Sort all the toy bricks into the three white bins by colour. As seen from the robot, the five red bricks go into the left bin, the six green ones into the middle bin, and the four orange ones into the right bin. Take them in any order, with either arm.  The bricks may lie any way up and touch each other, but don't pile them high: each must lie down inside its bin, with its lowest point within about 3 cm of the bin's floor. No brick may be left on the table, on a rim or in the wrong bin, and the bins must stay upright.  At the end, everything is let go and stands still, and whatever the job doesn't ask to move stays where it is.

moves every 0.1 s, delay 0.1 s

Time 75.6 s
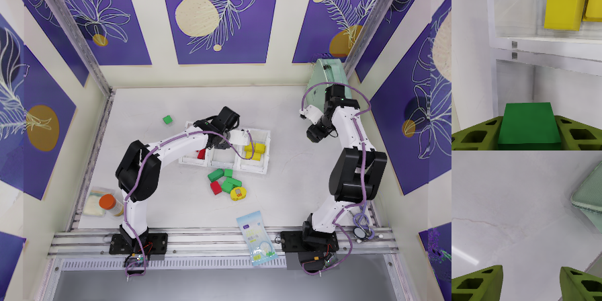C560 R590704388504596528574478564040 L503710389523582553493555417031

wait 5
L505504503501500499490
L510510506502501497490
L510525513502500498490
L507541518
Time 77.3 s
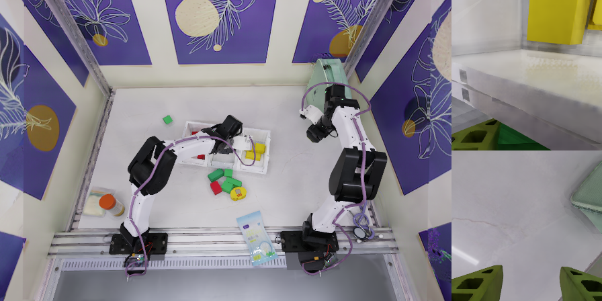C560 R590704388504596528574478564040 L506724393524581553493556418031

L499513502
L498513501
L498512501498500502514
L499507502499500501509
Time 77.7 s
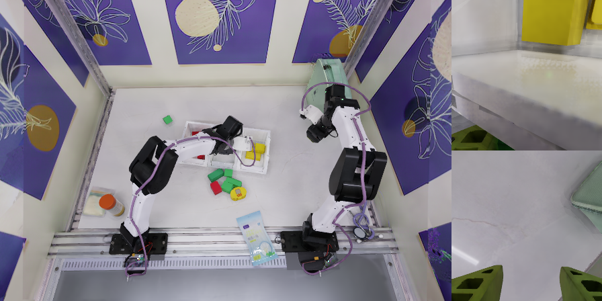C560 R590704388504596528574478564040 L506726393523582553493555417032

L496483495499500500507
L493459489
L492436481
L491414475
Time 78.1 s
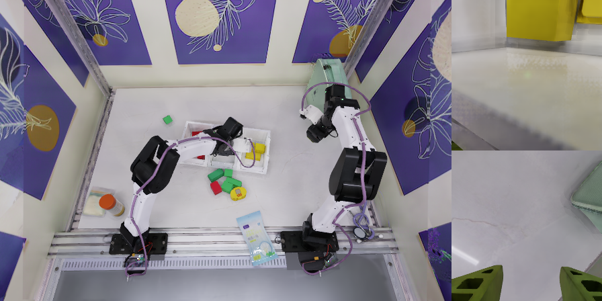C560 R590704388504596528574478564040 L506728392522583551492554416040

L477417474498498497500
L464432472494495496500
L443457469484489497500
L427475467475483498500
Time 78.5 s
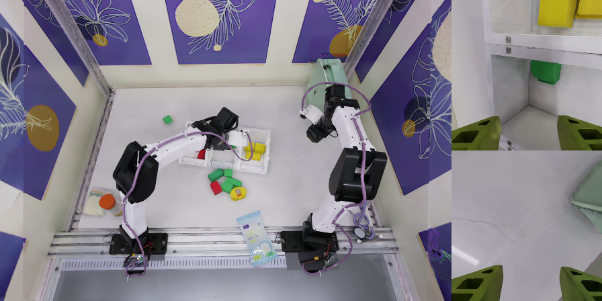C560 R590704388504596528574478564040 L500707387523583551494553416040

L416485467470478500500
L415485465469476500500
L427473468476479498500
L436460473483482496500
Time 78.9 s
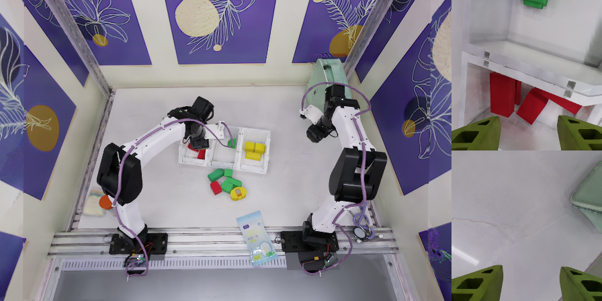C560 R590704388504596528574478564040 L477707384513593535512534407040

L455456481492488495500
L469458486497493495500
L486468486499497496500
L495475485499500497500
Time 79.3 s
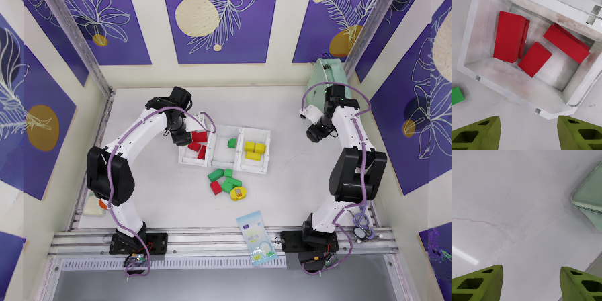C560 R590704388504596528574478564040 L460700383509596528529524407040

L498478485499501497500
L499477487499501497500
L499477487500501497500
L499477488500501497500
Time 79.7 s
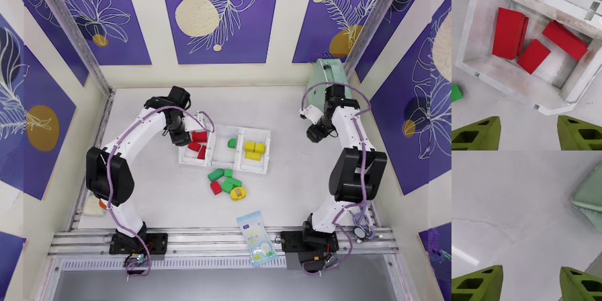C560 R590704388504596528574478564040 L459700383509596526529523407040

L499479489
L499486492
L499495495
L499503497
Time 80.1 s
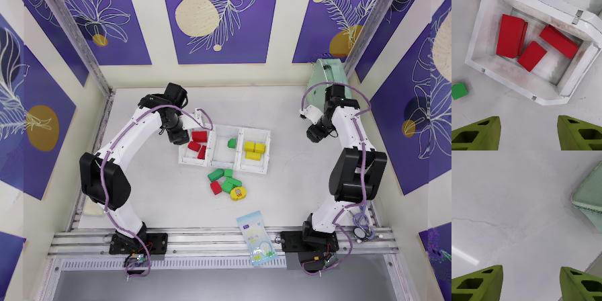C560 R590704388504596528574478564040 L459694381512595528529524407040

L499504499
L499504501
L500503502
L500503502
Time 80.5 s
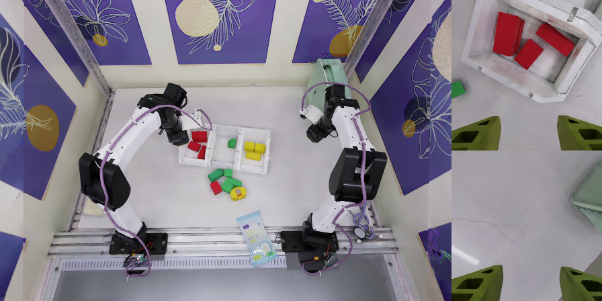C560 R590704388504596528574478564040 L459693379512596527529522407040

L500503501
L500503501
L500503501
L500503500
L500503500
L507510489498505505540
L513516478496511509540
L529523461493525514527
L543528447492538519507
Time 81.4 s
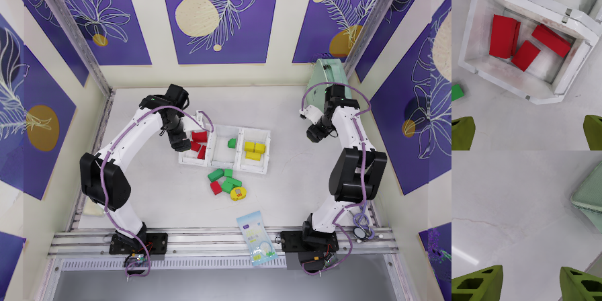C560 R590704388504596528574478564040 L462695377511596525523522405081

L550522445493547519500
L550519448493550519500
L544516452493551518500
L541510455494551516500
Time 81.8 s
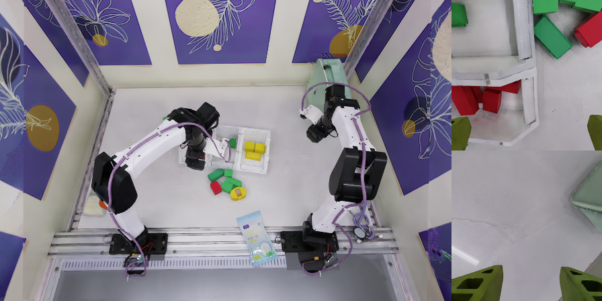C560 R590704388504596528574478564040 L481700360508599514474516405086

L542505454495552513500
L542503453494552511500
L547509453495550509500
L550516453494548508500
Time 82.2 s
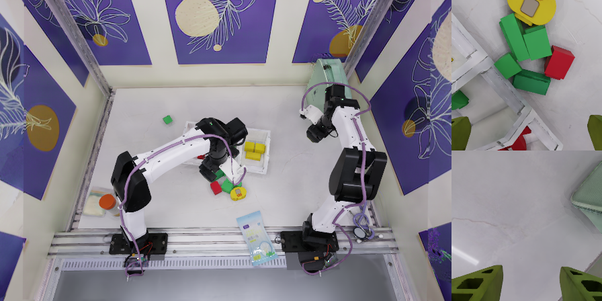C560 R590704388504596528574478564040 L497700347505600507428509431086

L541528465494539507500
L531538477495531505500
L513538488495519506500
L505534495497510504500
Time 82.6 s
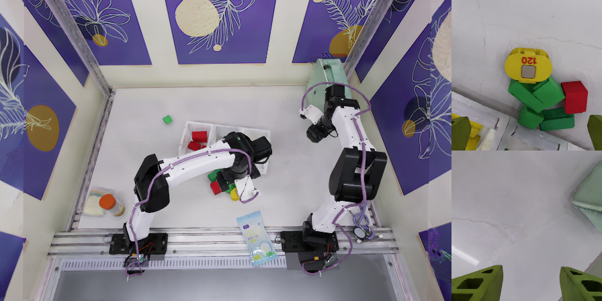C560 R590704388504596528574478564040 L510706336502600502408503461086

L501526496498505503500
L500520495498503503500
L501515496498502502500
L501513496498502502500
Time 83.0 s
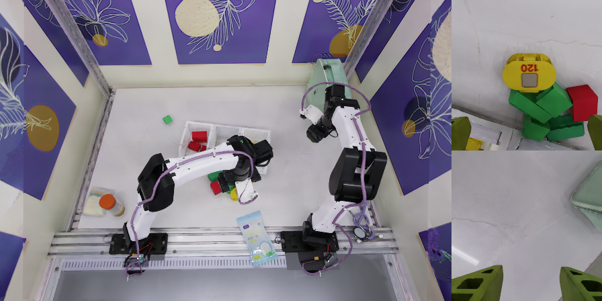C560 R590704388504596528574478564040 L511712336500600501405500468086

L500513496498502502500
L500513495498501503500
L499512496498501503500
L499509497
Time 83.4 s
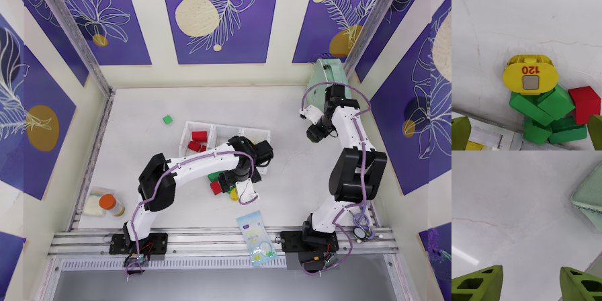C560 R590704388504596528574478564040 L512713336500600500405500469086

L499504497
L500500498
L500499498
hold
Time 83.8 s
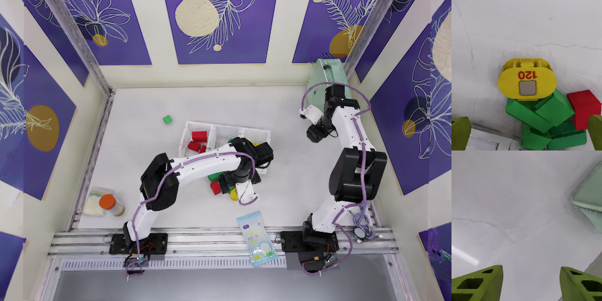C560 R590704388504596528574478564040 L511715336498600499405498469086

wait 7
L503506501495500496500
L507513502490501492500
L507527504487500491500
L506537507485499491500
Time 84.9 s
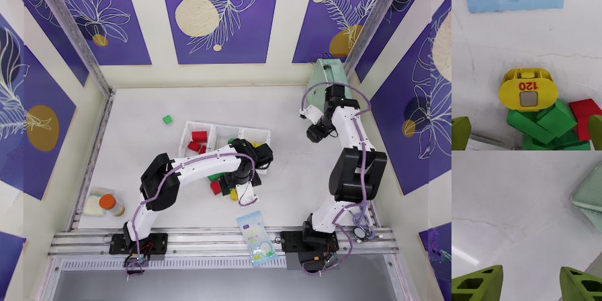C560 R590704388504596528574478564040 L512717334501600493404499471086

L503541506490499495500
L502539503495499498500
L503527499498500499500
L503517498499500500500
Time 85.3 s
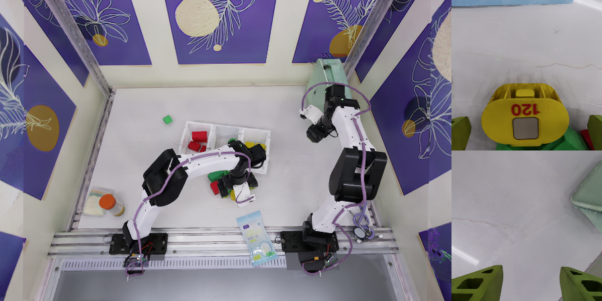C560 R590704388504596528574478564040 L511729335503599484405498469086

L503510499
L502507499
L501506499
L500506499
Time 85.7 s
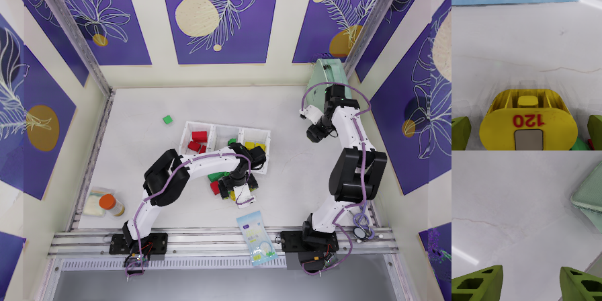C560 R590704388504596528574478564040 L511731335504599484405499470086

L500506499
L500506499
L500506499498500500463
L500504499499500500463
L500502500499500500480
L500501500499500500489
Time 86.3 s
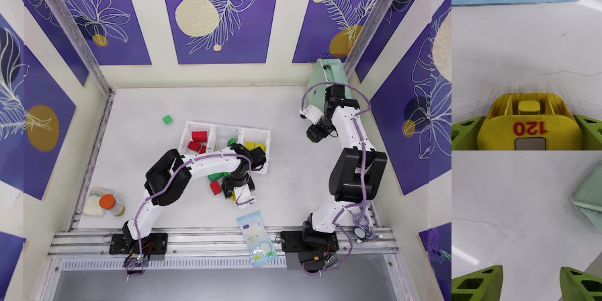C560 R590704388504596528574478564040 L511732334503598483405498470060

L496476499499498500490
L491451498499497501490
L490425504502485499490
L492402510505474496490
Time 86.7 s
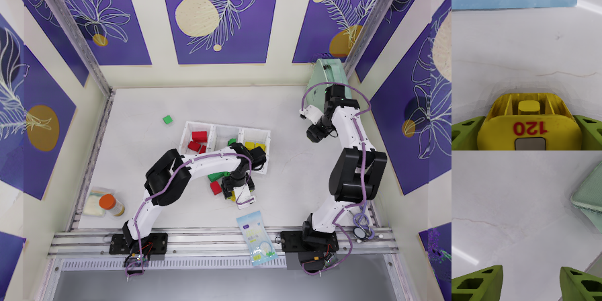C560 R590704388504596528574478564040 L511730334502598481405496469060

L496388520508461489490
L499383529510451484490
L511400547507447478490
L523420561504446474490
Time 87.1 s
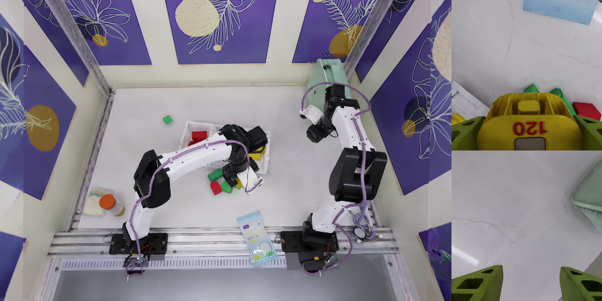C560 R590704388504596528574478564040 L515703340519598492420511441060

L528456574501447471490
L532483582499450469490
L532517573497456471490
L531537563497461473490
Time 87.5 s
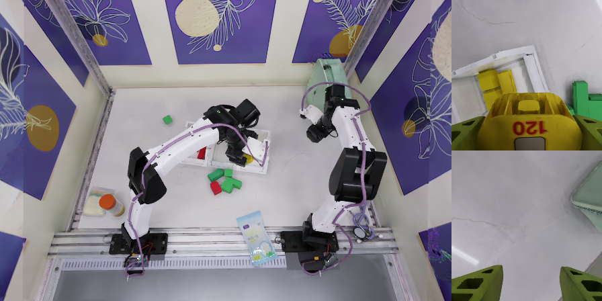C560 R590704388504596528574478564040 L521692359542591508462525411060

L522539537497474482490
L516528522499483489490
L514502518503490490490
L512487517505493491490
